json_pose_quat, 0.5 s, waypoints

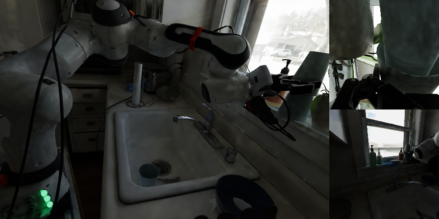R 765 -326 393, 82 -52 22, 54 84 -1, 81. Camera 58 -489 483, 56 72 -42, 82 -57 11
{"arm": {"position": [0.765, -0.326, 0.393], "rotation": [0.751, 0.172, 0.598, -0.221], "gripper": 0.081}}

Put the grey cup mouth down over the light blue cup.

{"arm": {"position": [0.755, -0.321, 0.339], "rotation": [0.756, 0.167, 0.595, -0.213], "gripper": 0.041}}
